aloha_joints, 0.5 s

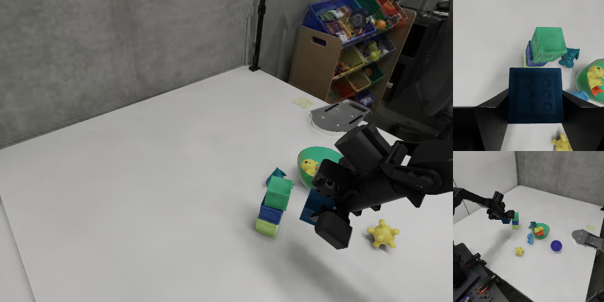R joints 10 113 70 -14 2 -14, 466 78 185, 54 6 -84, 36 -92 16, 46. Camera 299 490 675, 57 -51 -65, -65 -76 2
[0.179, 1.973, 1.221, -0.245, 0.037, -0.248, 0.53]

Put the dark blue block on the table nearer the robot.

[0.139, 2.205, 1.011, 0.120, -0.142, -0.287, 0.48]
